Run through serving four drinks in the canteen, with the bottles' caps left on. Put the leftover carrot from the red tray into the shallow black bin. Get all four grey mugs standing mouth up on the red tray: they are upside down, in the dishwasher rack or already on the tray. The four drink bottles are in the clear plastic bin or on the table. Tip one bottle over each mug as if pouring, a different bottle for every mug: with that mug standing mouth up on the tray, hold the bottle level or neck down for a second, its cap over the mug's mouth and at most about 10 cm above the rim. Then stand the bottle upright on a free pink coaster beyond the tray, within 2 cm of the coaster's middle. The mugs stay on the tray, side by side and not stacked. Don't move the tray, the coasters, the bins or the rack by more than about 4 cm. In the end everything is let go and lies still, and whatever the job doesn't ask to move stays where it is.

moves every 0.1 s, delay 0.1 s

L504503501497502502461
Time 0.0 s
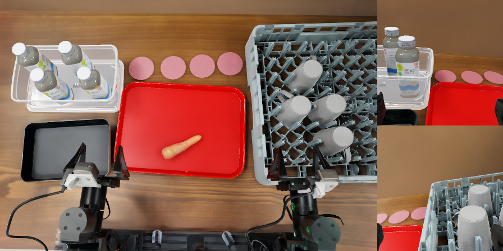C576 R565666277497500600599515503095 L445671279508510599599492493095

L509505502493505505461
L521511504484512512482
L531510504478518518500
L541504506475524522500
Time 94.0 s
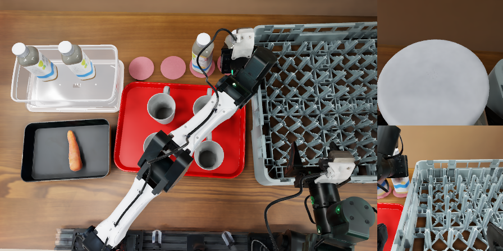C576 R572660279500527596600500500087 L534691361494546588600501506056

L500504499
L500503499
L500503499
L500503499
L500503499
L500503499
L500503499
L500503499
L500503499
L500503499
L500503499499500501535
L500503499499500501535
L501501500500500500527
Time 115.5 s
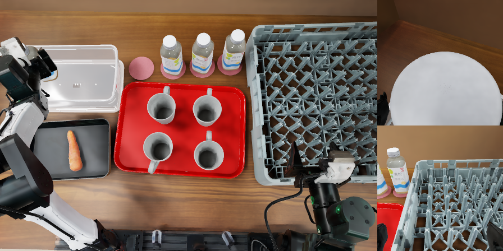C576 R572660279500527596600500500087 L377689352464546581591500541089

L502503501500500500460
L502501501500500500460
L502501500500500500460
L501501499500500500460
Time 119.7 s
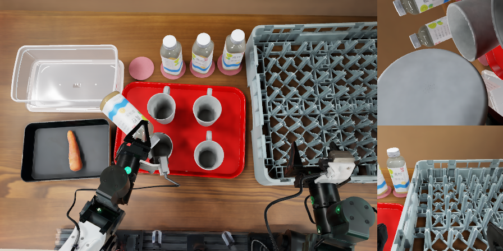C576 R572660279500527596600500500088 L464681294517528595460590481059

L519482550495488469490
L522471567494482456490
L521470573494479449490
L516474573492477445490
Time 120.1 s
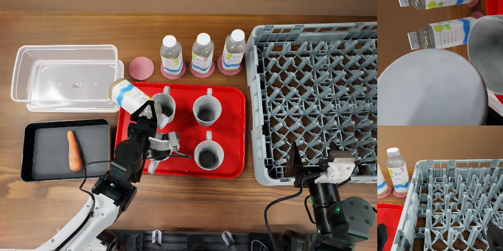C576 R572660279500527596600500500088 L471679309514532594487594470059

L511478571491476443490
L501480567491475442490
L490480566492474441490
L475484560492474441490
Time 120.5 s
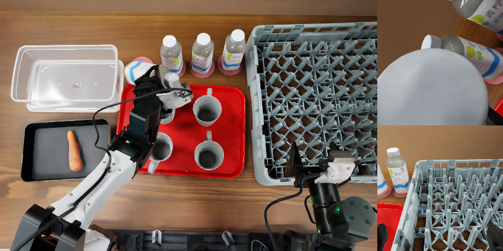C576 R572660279500527596600500500088 L478675330509539591541582461059

L466488555492475440490
L458499549492477441490
L455507546493479442490
L464524536494484451490
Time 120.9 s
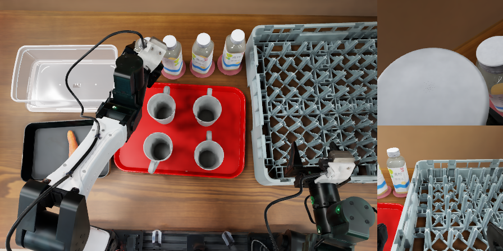C576 R572660279500527596600500500088 L466672347504546589586544473059

L475535528495488460490
L490541519497494472490
L496539514499497480490
L499534508499499488490
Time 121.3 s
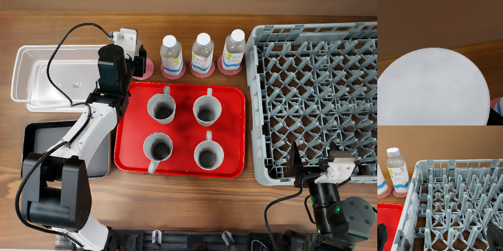C576 R572660279500527596600500500088 L458682355508548588599510486059

L498536502497500492490
L498529500496501495490
L497519500497501496490
L496511501498500496490
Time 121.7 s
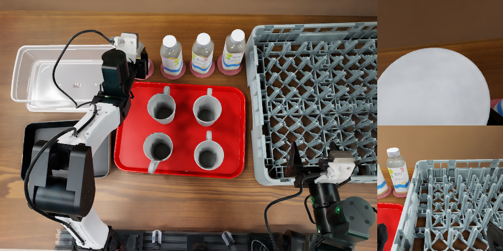C576 R572660279500527596600500500088 L459689356510548587599504486059

L496509502498500497490
L496510501498500497490
L496510501498500497490
L496508501
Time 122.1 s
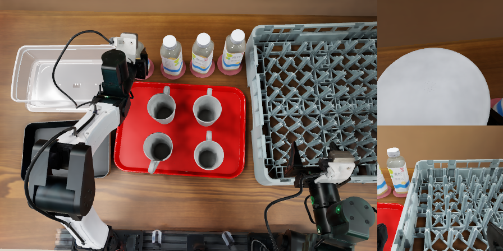C576 R572660279500527596600500500088 L458690356511548587599503486059

L498505501
L500502501
L501502501
L501502501
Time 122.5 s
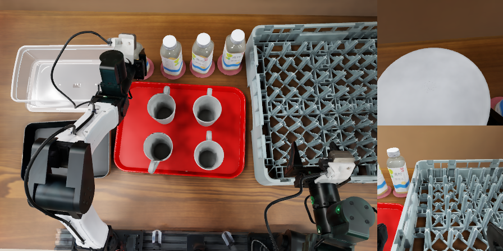C576 R572660279500527596600500500088 L457691356511549587599501487059

L501501501
L501502501
L501502501
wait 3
L501501500500500500532
L501501500500500500532
L501501500500500500525
L500496500
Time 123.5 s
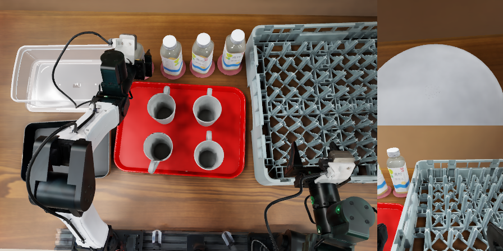C576 R572660279500527596600500500088 L458692357512549586599501486088

L499496500
L499496500
L499496500
L499490493
L498484486
L497468468
L495453453
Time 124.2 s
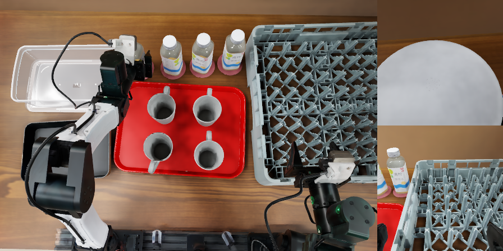C576 R572660279500527596600500500088 L458692354512551585599500486089

L490444441506499500500
L485447434509498500500
L479464425508496500500
L476475422507496500500
